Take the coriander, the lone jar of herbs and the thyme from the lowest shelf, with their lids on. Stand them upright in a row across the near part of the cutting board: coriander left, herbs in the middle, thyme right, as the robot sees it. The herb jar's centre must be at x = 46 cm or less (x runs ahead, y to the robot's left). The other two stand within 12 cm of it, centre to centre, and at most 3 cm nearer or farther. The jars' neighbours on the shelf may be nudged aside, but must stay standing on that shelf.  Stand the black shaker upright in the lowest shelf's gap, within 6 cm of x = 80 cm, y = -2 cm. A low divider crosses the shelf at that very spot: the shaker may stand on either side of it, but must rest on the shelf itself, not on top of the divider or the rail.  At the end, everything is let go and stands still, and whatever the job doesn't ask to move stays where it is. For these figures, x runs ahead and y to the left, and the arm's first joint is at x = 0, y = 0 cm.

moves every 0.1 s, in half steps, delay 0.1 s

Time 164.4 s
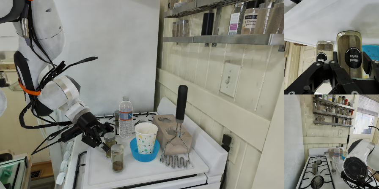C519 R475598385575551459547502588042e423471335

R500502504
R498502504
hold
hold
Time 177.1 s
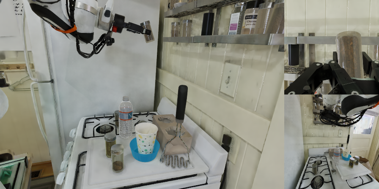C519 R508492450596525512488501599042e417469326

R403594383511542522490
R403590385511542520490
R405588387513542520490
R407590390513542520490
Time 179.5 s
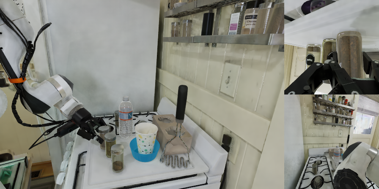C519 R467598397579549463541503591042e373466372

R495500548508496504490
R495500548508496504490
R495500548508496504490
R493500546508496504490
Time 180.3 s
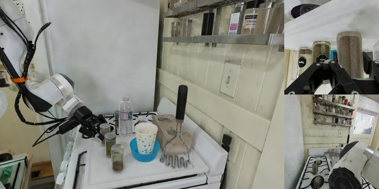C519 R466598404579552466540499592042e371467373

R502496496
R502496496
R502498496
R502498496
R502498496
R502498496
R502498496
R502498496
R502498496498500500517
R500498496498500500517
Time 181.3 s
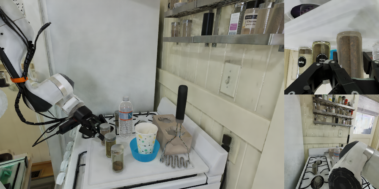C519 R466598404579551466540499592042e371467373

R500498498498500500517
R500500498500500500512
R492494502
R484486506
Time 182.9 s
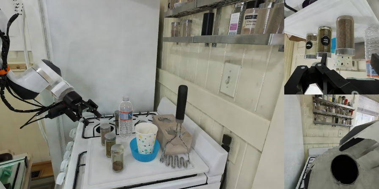C519 R454583409578552464541501591075e359465359

hold
R498504502
hold
hold
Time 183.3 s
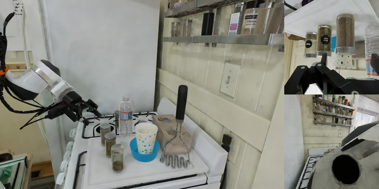C519 R454582409579551465540501592075e357465359

hold
hold
hold
hold
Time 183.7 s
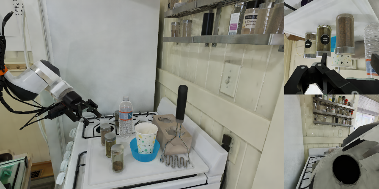C519 R454582409579551466540500592075e356466359

hold
hold
hold
hold
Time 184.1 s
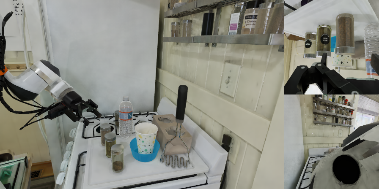C519 R454582409579551466540500592075e356466359

hold
hold
hold
hold
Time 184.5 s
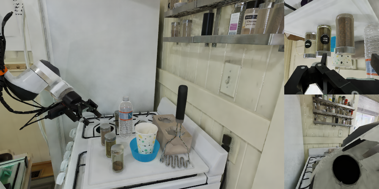C519 R454582409579551466539500592075e356466359

hold
hold
hold
hold
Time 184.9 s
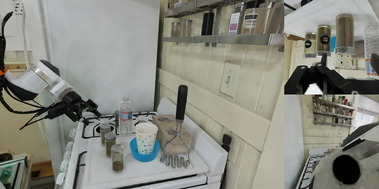C519 R454582409579551466539500592075e356466359

done
